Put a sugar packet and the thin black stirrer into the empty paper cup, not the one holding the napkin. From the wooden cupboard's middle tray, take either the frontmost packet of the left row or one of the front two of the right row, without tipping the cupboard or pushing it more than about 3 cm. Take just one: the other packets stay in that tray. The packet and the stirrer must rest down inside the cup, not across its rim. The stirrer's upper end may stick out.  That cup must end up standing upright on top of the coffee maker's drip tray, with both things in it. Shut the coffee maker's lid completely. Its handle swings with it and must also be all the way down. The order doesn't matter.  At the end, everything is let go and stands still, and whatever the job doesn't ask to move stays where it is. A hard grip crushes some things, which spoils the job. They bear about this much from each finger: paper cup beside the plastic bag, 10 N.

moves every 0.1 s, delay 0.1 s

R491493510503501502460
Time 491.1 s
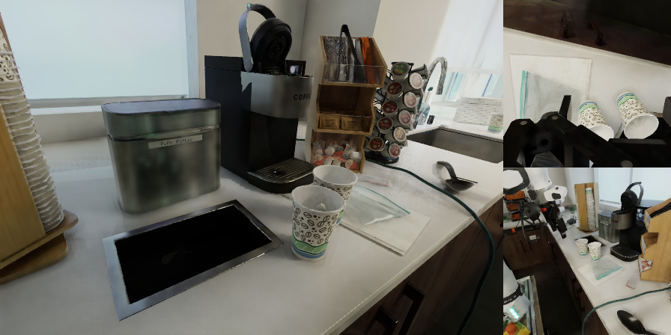C524 R590516330474596504435486425088e675456228

R482486520505501503460
R474479529507502505460
R476481524505502504460
R472479526505502504460
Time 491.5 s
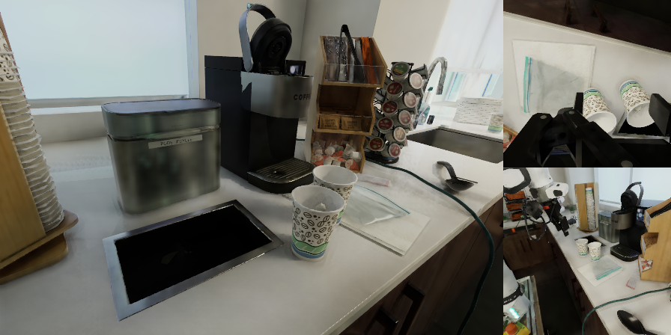C524 R587513335471595509435488425062e675454230

R469477529506503504460
R466474533507503505460
R472479526505502504461
R471479526505502505470
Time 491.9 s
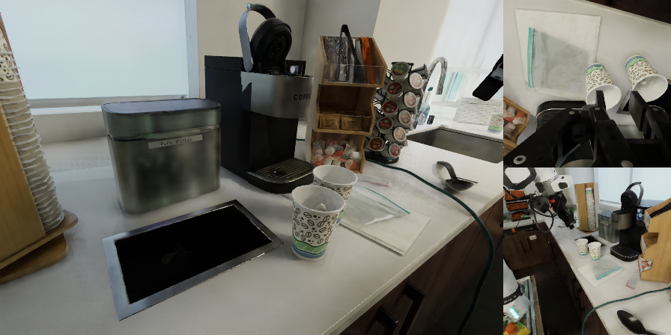C524 R580507343468593516434490425026e672450234

R469477529506503505479
R466474532507503506488
R472479525505502505500
R471478526505502505500
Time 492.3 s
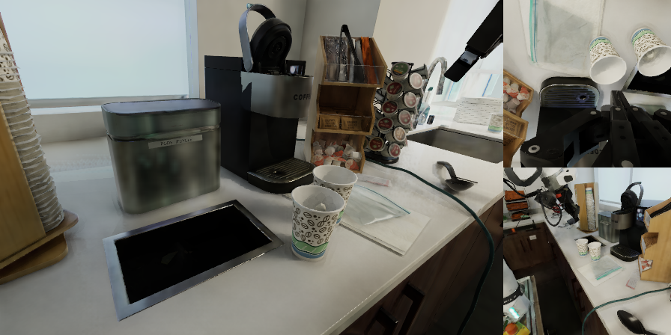C524 R573502351464590523433492426000e668446239

R469477529506503505500
R465473532507503506500
R471479526505502505500
R470479527505502505500
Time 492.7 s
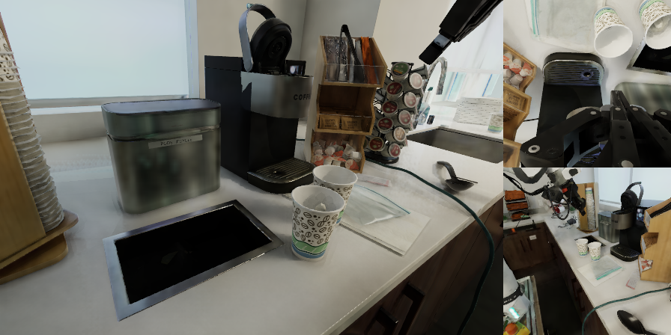C524 R566496358461587530432495427000e664443243

R469477529506503506500
R466474533507503507500
R471479526505502505500
R470478527505502505500
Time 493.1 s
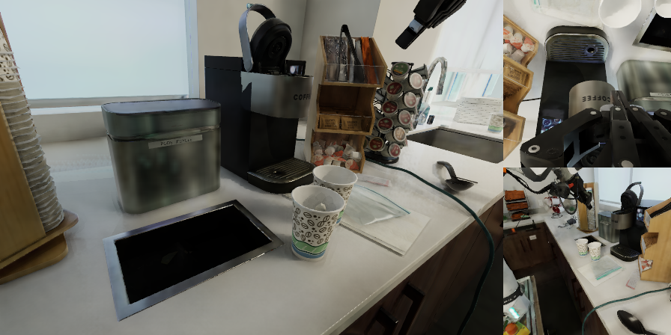C524 R559491366457583537431496428000e660439248

R469476529506503506500
R465473533507503507500
R472479526505502505500
R471479528505502505500
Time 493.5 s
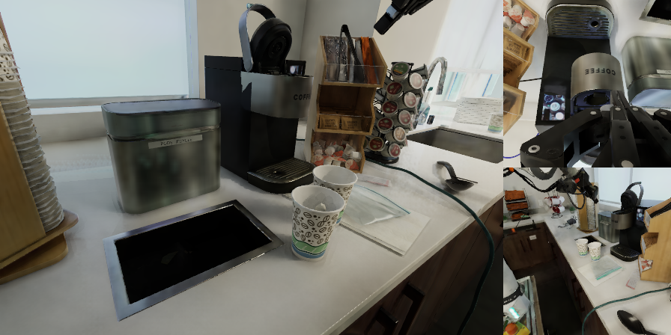C524 R552485374454578543429498429000e655437253

R469476530506502506500
R467474532507503506500
R472478527506502505500
R475481525505502504500
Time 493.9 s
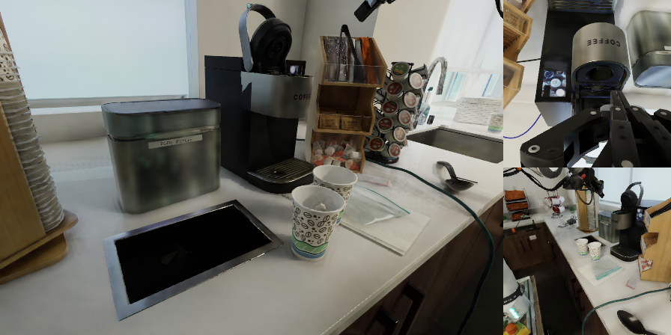C524 R545479381452573548428498430000e650435258

R479482524505502504500
R481483522505502504500
R483484520505502503500
R486486517504502502500
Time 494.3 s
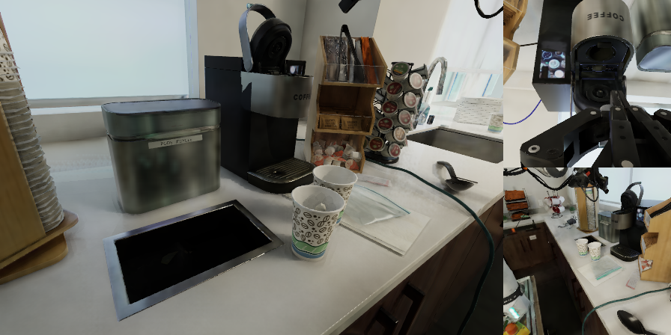C524 R539476386450569552428499431000e646434262

R488488515503502502500
R490489514503502502500
R492489514504502501500
R492489514504502501500
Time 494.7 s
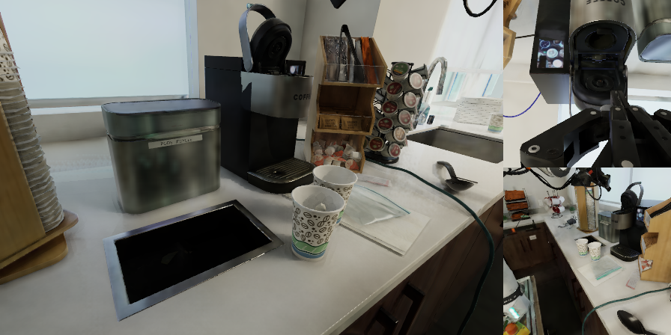C524 R536474389449567553427499431000e643433265

R492489513504502501500
R494491511503502501500
R496493509
R498494508
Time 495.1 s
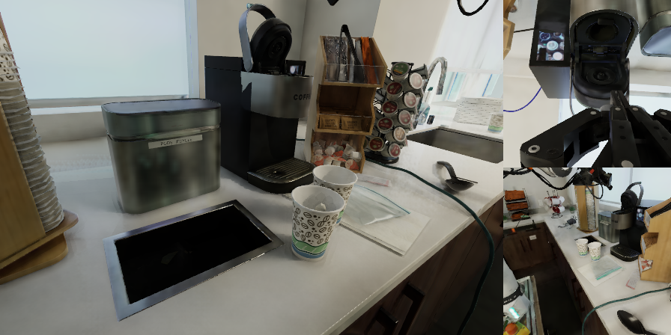C524 R534472391448566555427499432000e642433266

R498494507
R499494506
R499495505
R499497503
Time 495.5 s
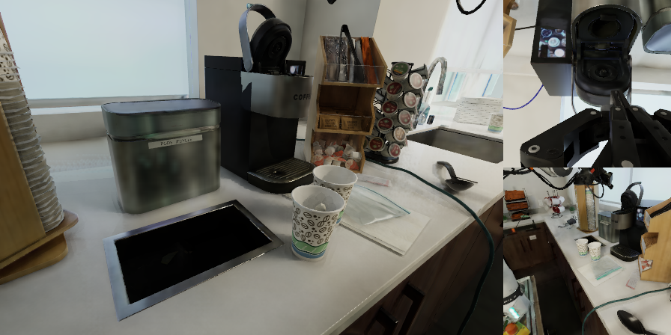C524 R534471392449565556426500432000e641433266

R499499502
hold
hold
hold
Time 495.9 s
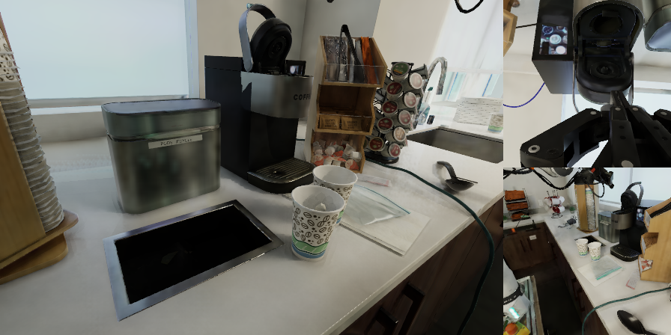C524 R534471393449564557426500433000e641433267

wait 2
R490496510
R480493520
R471490530500500501500
R475494527
R472494530
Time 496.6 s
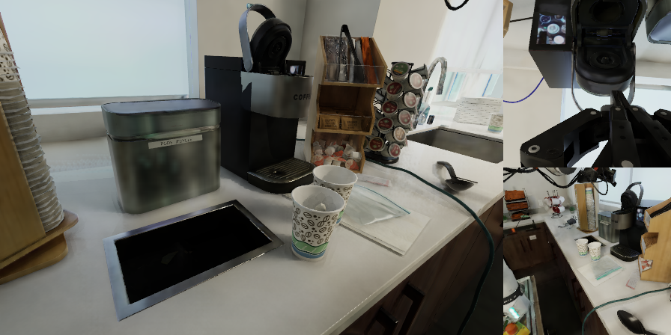C524 R529468397448563557426500433000e637433271

R470492531500499500500
R466489534
R473492527
R472492528
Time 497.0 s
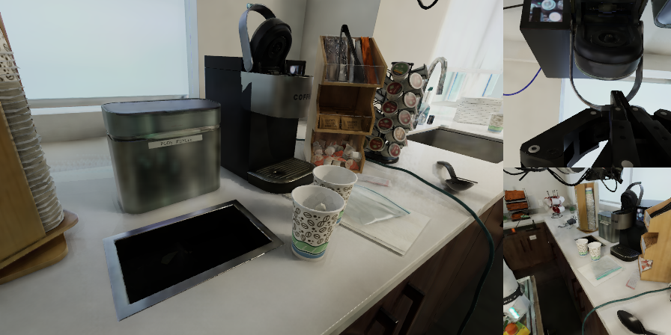C524 R521466406447562558426500433000e630433279

R471492529499499499500
R467489532
R473492525
R471494527
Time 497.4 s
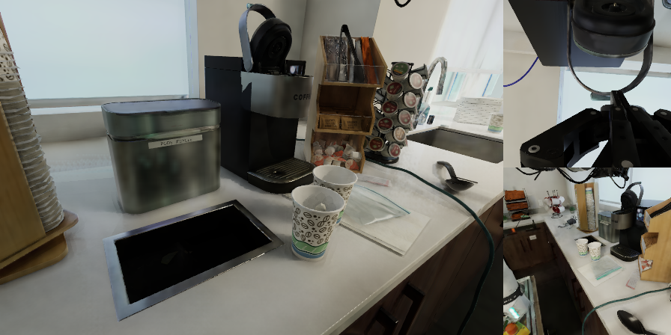C524 R513463414447561559426500433000e623436288

R469495529
R466494532499499499500
R463497535
R461500537
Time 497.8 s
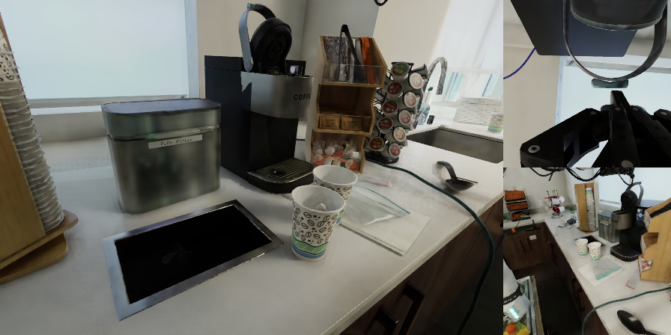C524 R506462423447561559426500433000e615440296

R464502533
R469510527
R474517521
R483520510
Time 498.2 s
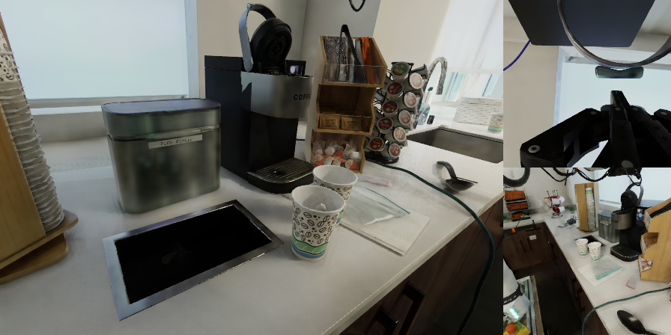C524 R497464432446561559426500433000e607447306

R491520501
R502510489498499497500
R510501480497499497500
R519499470495499495500
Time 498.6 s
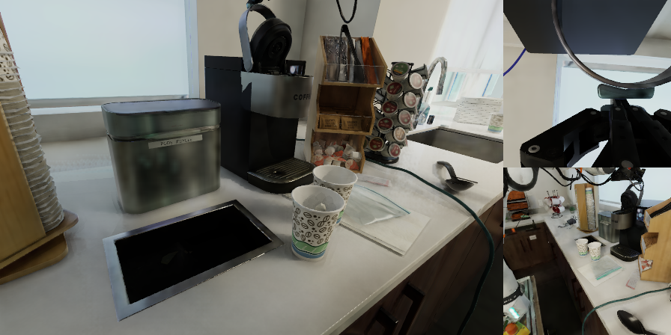C524 R495469435447562558426500433000e604450309

R527498461494499494500
R535502453492499492500
R540507447490499491500
R534510454491500492500
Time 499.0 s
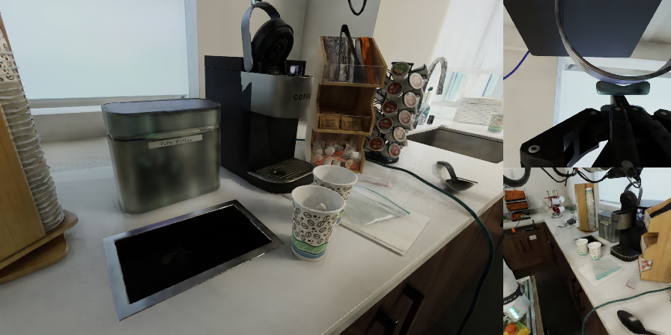C524 R498467431448563557426500433000e607447305

R536517453491500491500
R537523452490499491500
R532524458491499492500
R534525457492499493500
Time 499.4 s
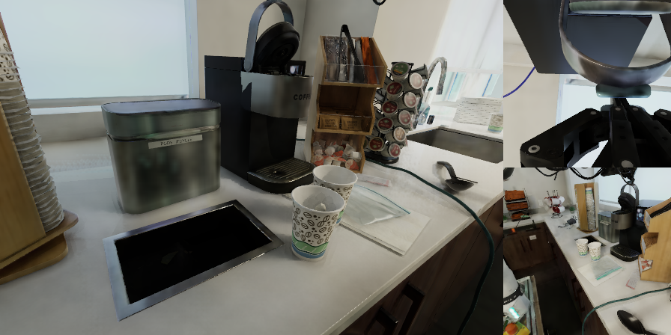C524 R507468421452570553426500433000e614441297

R536526455492499493500
R532523460493499494500
R534525459493499494500
R535527458493499494500
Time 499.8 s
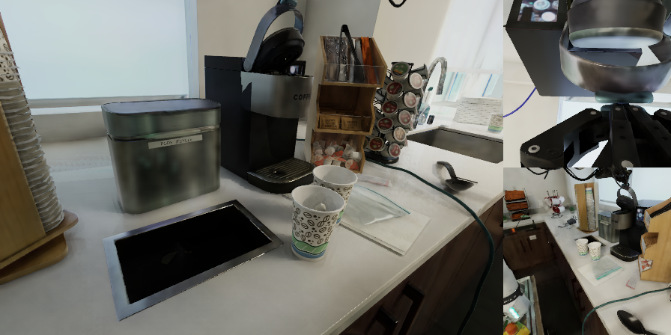C524 R513472414455574550426500433000e619438292

R531524463494499494500
R532527462494499494500
R533530461494499494500
R532535462494499494500
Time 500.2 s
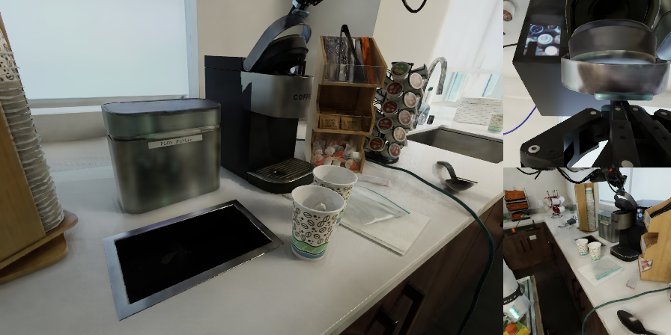C524 R519478407458578547426500433000e623435287

R531536464494499495500
R524527471495499496500
R520524477496499497500
R516522481497499497500
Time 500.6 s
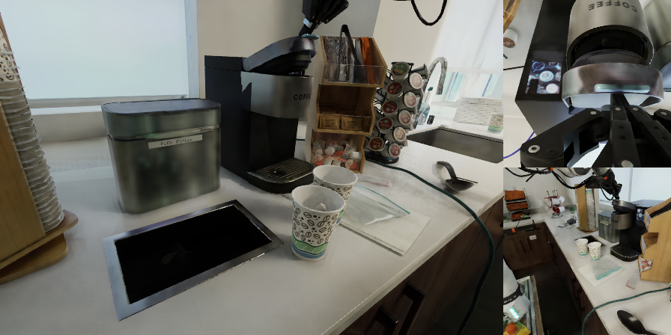C524 R526488400462582543426500433000e627434282

R513520484498499498500
R511519487
R509516489
R508514490499499499500
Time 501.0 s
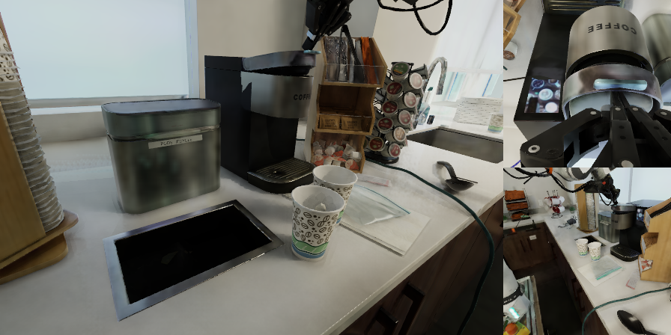C524 R527493398463584541426500433000e628434281

R508511490
R507510492
R506510493
R506513493
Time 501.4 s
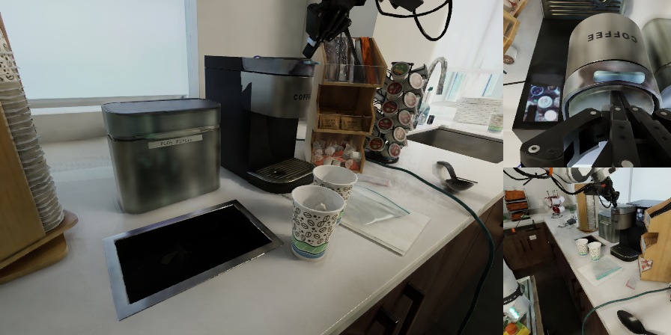C524 R528496397463584540426500433000e628434281

R506515493
R506515492
R506515492
R506515492
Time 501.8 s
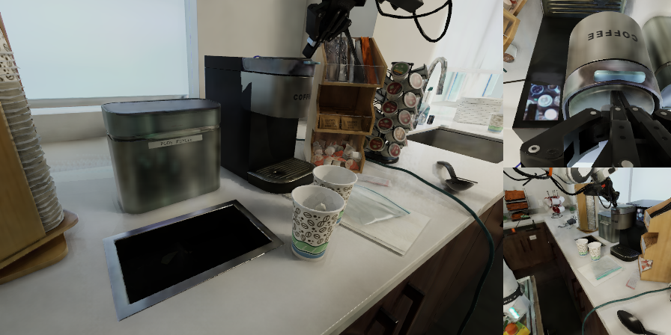C524 R528496397463583541426500433000e628434281

R506515492
R506515492
R506515492
R506515492
R506515492
R521502482500503500500
R535488472502506501500
R548493478504512502530
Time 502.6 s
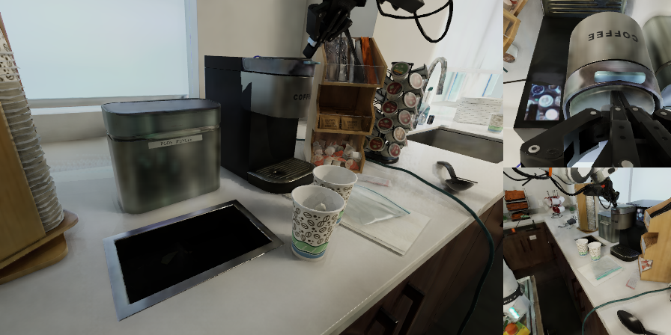C524 R529496397463583542425500434000e630434280

R555499486505516503530
R547506491505514503527
R542517499505515503519
R539523505505516503510
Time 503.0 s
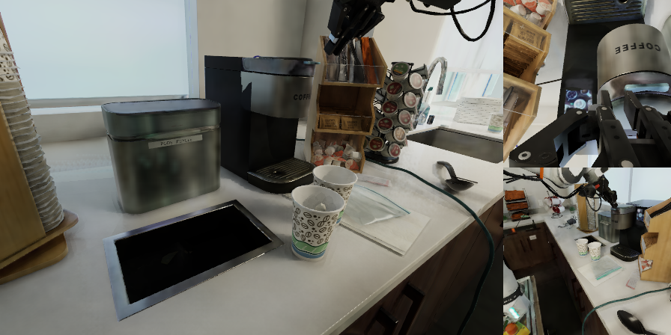C524 R542494396468580552416502446024e635433272

R535524507504515502500
R536525509504515502500
R536524511505516503500
R533522511505515503500
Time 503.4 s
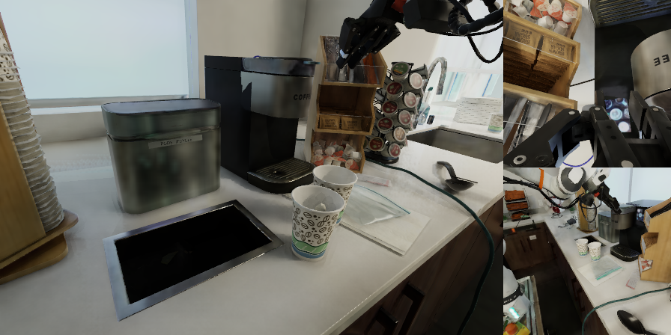C524 R552501401476576560408502461030e635433270

R534524513505516503500
R534525515505517503500
R531524515504515503500
R529525519505515503500
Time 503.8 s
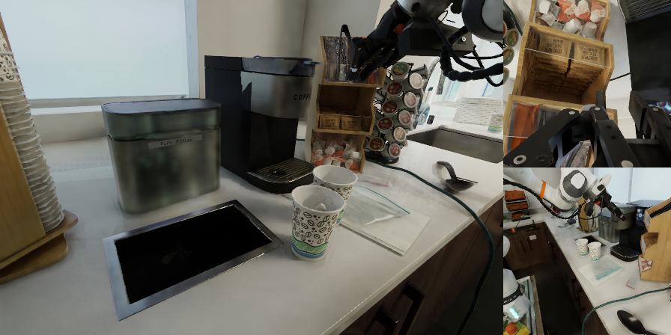C524 R562507407486572568403502477030e632433271

R527525522505515502500
R525525524505515502500
R516517519503511502500
R510512521503508502500
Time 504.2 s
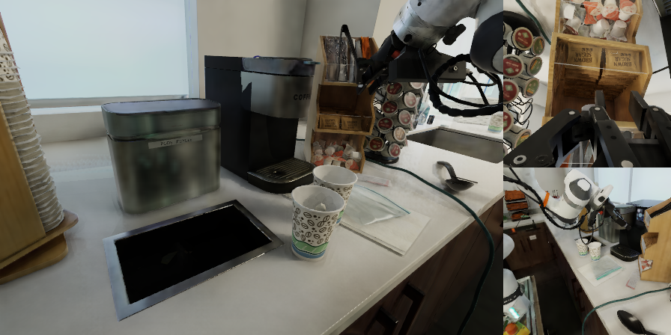C524 R571516413496568573400502493030e629433275

R506509521503507501500
R506508520503507500500
R506509519503506500500
R506507516502506499500
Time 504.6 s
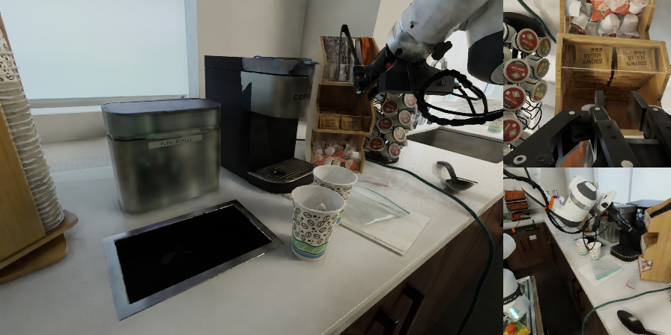C524 R573519418499566575400499499030e628434281

R506505514502505499500
R505504512502505498500
R505503511502504498500
R505503510502504498500
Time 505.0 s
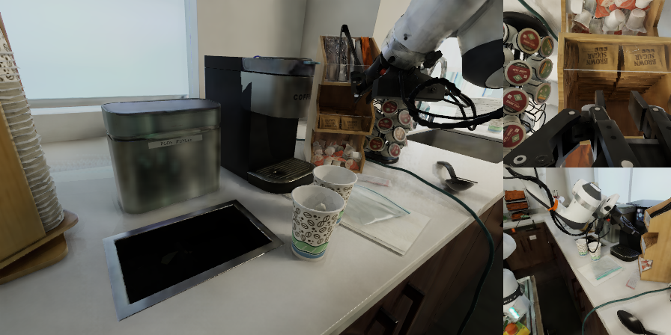C524 R574522422501565576400499502030e628435286

R506503510502504498500
R505502508501504498500
R504500505501503498500
R503499503501502498500
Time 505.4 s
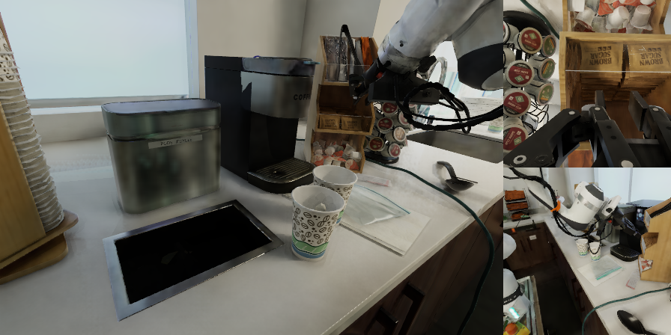C524 R575523424502564577400498505030e628435288

R503498502
R504498501501502498500
R504498501501502498500
R503498500
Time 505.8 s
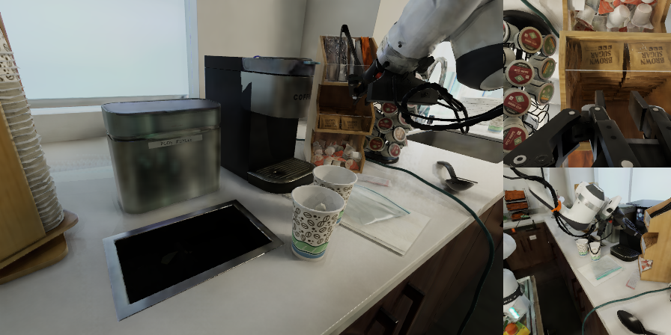C524 R575523425503563577400499505030e628435289

R502499500
hold
hold
hold
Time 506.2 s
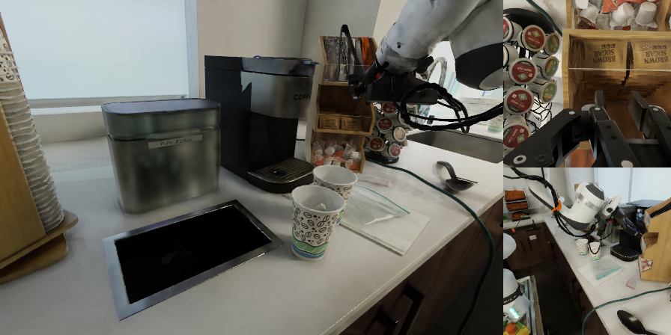C524 R575523425505563578400500506030e628435289

hold
R501505510
R502511521499501500500
R503518532
R502522537
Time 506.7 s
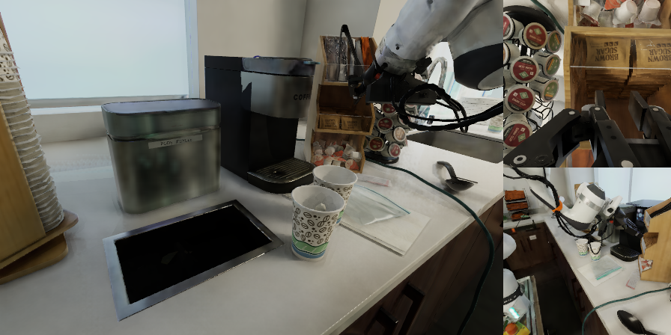C524 R576523427506562578400501507030e628436291

R501520532497500501500
R501519528497500501500
R500516524497499501500
R500513522497499500500
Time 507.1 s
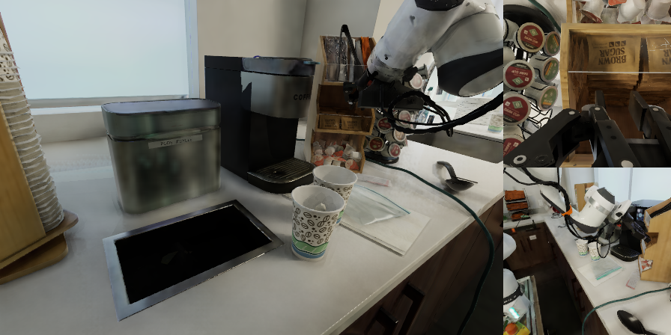C524 R577528435507564577400499509030e629439300

R500510517497498499500
R500509514496498499500
R501509512496498499500
R501510511495499499500
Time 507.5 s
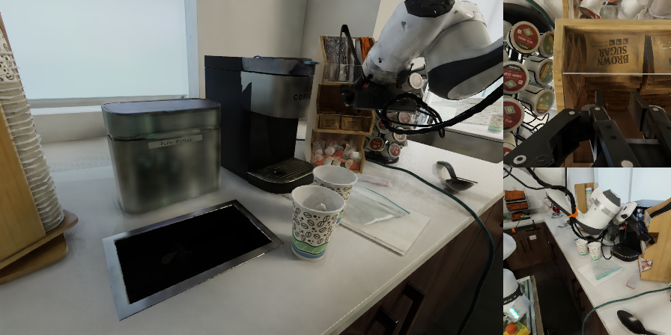C524 R577531440506565576400499509030e630441305

R502509508496499499500
R501510507495499500500
R501511505495498500500
R501511504495498500500
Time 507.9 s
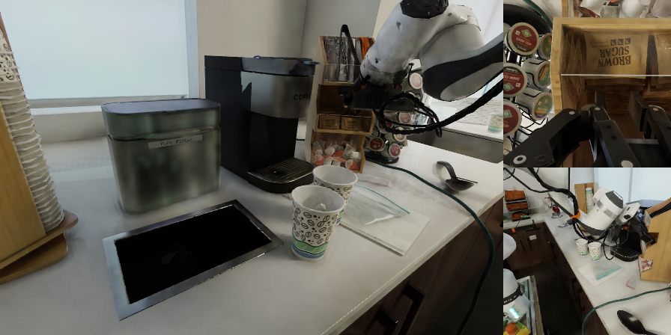C524 R577532442506567574400499509030e630442307

R501510503496498500500
R501508502497498500500
R500506502497498500500
R500505502497498500500
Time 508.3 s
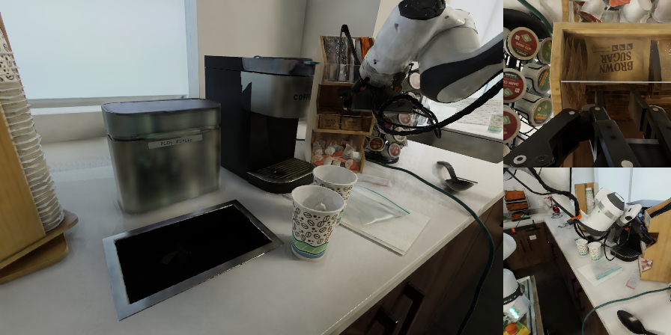C524 R577534442506568573400499509030e630443309

R500504502497498500500
R500504501
R500503501
R500502501
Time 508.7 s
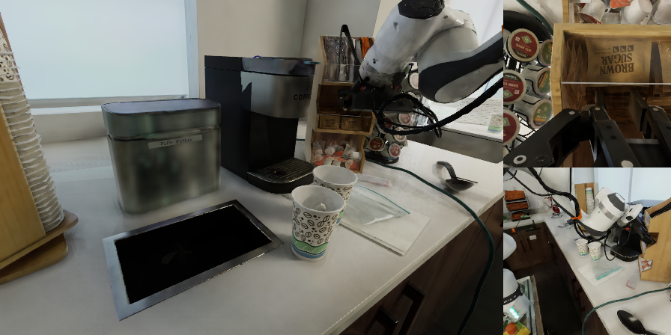C524 R577535442506569572400500509030e630443309

hold
hold
hold
hold
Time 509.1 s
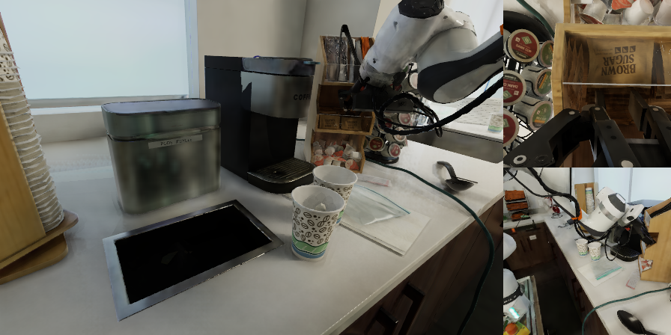C524 R577535443506570571400500508030e630443310

hold
hold
hold
R500503499
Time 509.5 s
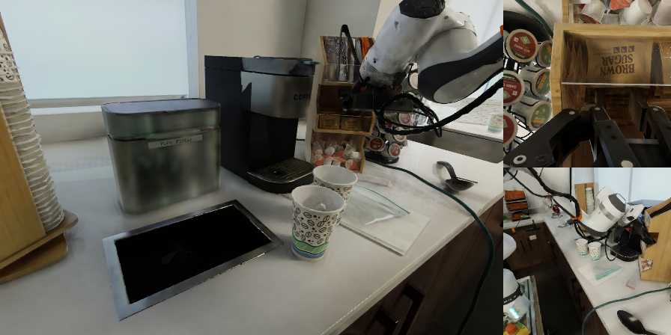C524 R577535443505570571400500507030e630443310

R500505499
R500506498498501500500
R500507496497501500500
R499506492495500500500
R499506489494500499500
R499505485493500499500
R499504482492500499500
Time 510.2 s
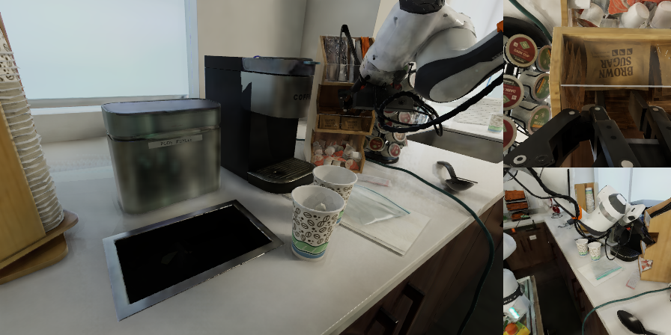C524 R577536442504573568400499507030e630443310

R501502479491501499500
R503500478490501499500
R505498476490502498500
R505497475489502497500
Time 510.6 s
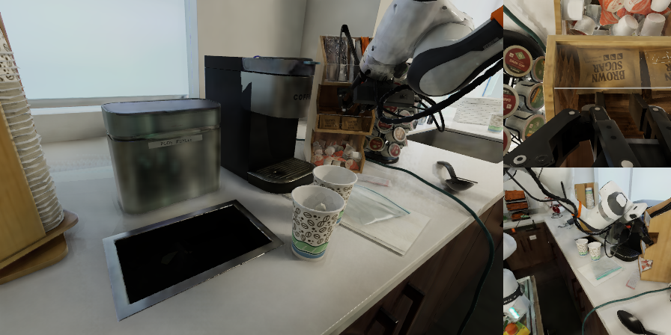C524 R575536440501578562400496506030e631443309

R506498477492502496500
R506499481495501496500
R507500484497502496500
R508497486496503494500
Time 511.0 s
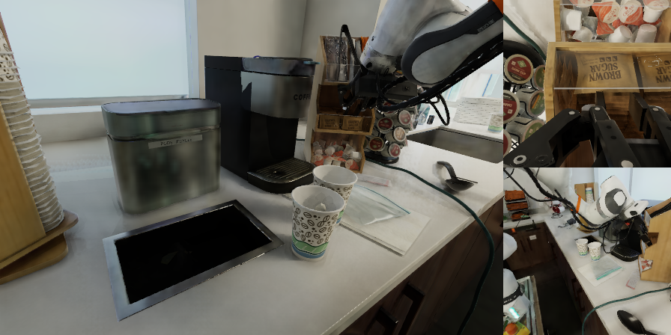C524 R574535438500582557400496506030e631442308

R508493487494504493500
R507492490494504492540
R506491494495505492540
R505495497496505492539
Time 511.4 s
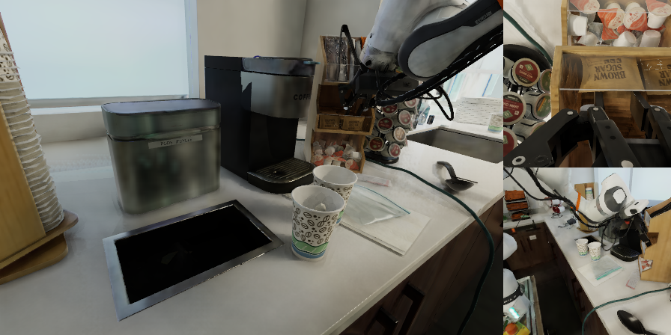C524 R576534436504584554400500508037e630442307

R504499498496504492530
R501501498497503494522
R500501498497503496513
R501501498498502496505
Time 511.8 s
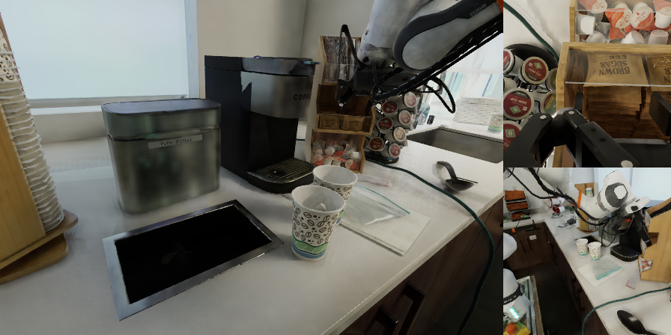C524 R577533436509585552401504511070e630442307

R501501498498502496500
R501500497499502497500
R500499498499501497500
R501499498
